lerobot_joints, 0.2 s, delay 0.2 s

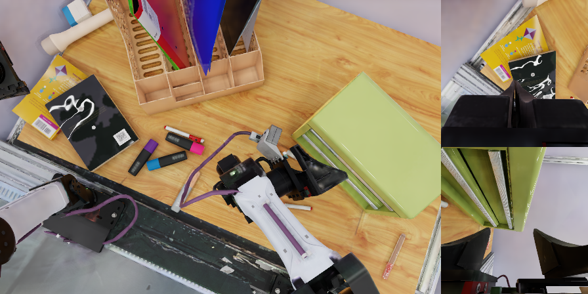R joints 56 113 68 -75 80 30, 280 -193 153, 76 -63 -15, 12 -9 99, 87. L joints 45 72 61 -52 0 0, 192 492 153, 31 30 -90, 70 -71 0, 0. Camera 155 1 749, 15 6 -99, 40 -92 0
{"right_j1.pos": 55.8, "right_j2.pos": 112.6, "right_j3.pos": 68.1, "right_j4.pos": -75.5, "right_j5.pos": 79.9, "right_j6.pos": 29.9, "right_grip.pos": 96, "left_j1.pos": 44.6, "left_j2.pos": 72.4, "left_j3.pos": 60.5, "left_j4.pos": -52.5, "left_j5.pos": 0.1, "left_j6.pos": -0.1, "left_grip.pos": 0}

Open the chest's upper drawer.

{"right_j1.pos": 49.4, "right_j2.pos": 102.9, "right_j3.pos": 59.3, "right_j4.pos": -41.0, "right_j5.pos": 81.4, "right_j6.pos": -7.6, "right_grip.pos": 98, "left_j1.pos": 44.6, "left_j2.pos": 72.4, "left_j3.pos": 60.5, "left_j4.pos": -52.5, "left_j5.pos": 0.1, "left_j6.pos": -0.1, "left_grip.pos": 0}
